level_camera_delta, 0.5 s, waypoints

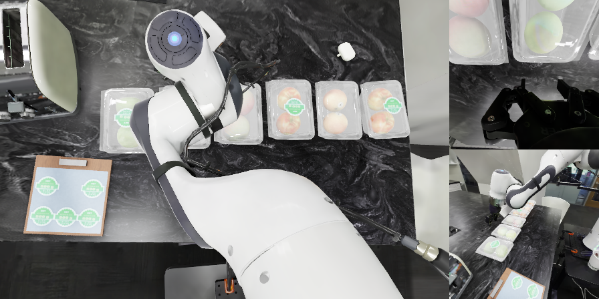R -33 600 286, 0 94 33, -100 1 -3, 68. Camera 700, 11 99 13, 99 -11 0

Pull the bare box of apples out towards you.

R499550450501499501501
